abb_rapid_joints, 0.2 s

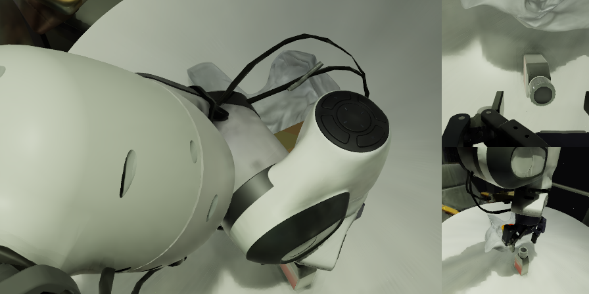R joints 16 19 -26 -133 17 150 99, 514 -102 130, 2 2 -100, 84 -54 0, 84. Camera 217 -146 907, 42 25 -87, 51 -86 0
MoveAbsJ [15.6,18.7,-25.9,-132.7,17.3,149.8,98.6], vmax, fine, tool0;
g_MoveTo 83.8;

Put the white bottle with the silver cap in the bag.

MoveAbsJ [12.5,25.6,-21.7,-131.8,22.5,156.2,94.1], vmax, fine, tool0;
